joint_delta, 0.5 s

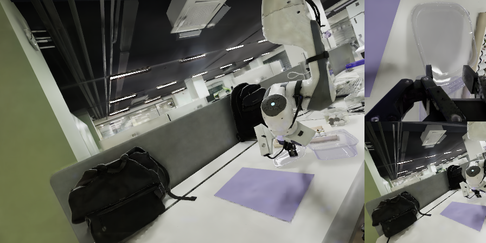R joints -14 15 16 -150 -99 140 -116, 435 -72 87, 34 -57 -75, 37 -65 67, 41. Camera 53 587 430, 88 -47 -6, -45 -80 -39

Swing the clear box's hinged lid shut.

R599655515513417236699501
